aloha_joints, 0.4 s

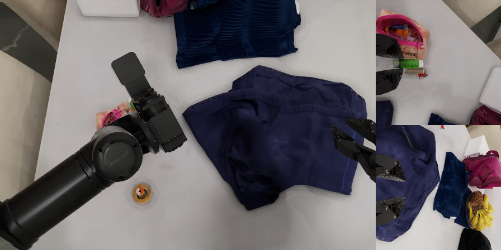R joints 44 -46 -37 -146 -64 45 -8, 388 -312 169, 79 22 -58, 26 -97 -1, 29. L joints -64 32 -76 -100 126 6 89, 526 97 115, 45 16 -88, 32 -95 -1, 17. Camera 200 59 958, 31 -7 -95, -21 -98 0
[-1.117, 0.563, -1.324, -1.745, 2.192, 0.103, 1.545, 0.18, 0.776, -0.805, -0.645, -2.546, -1.114, 0.785, -0.147, 0.32]

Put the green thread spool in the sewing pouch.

[-1.315, 0.694, -1.308, -1.546, 2.719, 0.646, 1.526, 0.00, 0.776, -0.805, -0.645, -2.546, -1.114, 0.785, -0.147, 0.33]
